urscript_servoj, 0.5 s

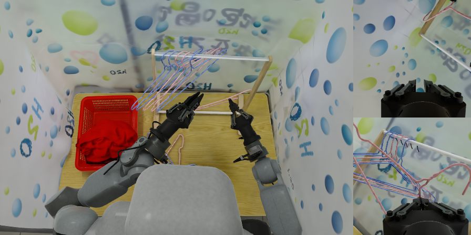R joints 98 -51 -150 109 7 16 -8, 529 -210 303, 89 46 8, 37 -79 49, 4. L joints 44 -63 14 -137 117 -11 33, 430 -77 522, 76 -64 13, 59 58 -56, 19. Camera 12 -29 1352, 38 2 -93, 5 -100 0
servoj([1.7076, -0.8944, -2.6229, 1.8942, 0.1254, 0.2777, -0.1338]) # right
rq_move(243) # right
servoj([0.7697, -1.0942, 0.2522, -2.3930, 2.0498, -0.1900, 0.5714]) # left
rq_move(202) # left

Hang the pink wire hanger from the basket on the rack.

servoj([1.9357, -1.0060, -2.6676, 1.7759, -0.2222, 0.4407, -0.1949]) # right
rq_move(255) # right
rq_move(199) # left
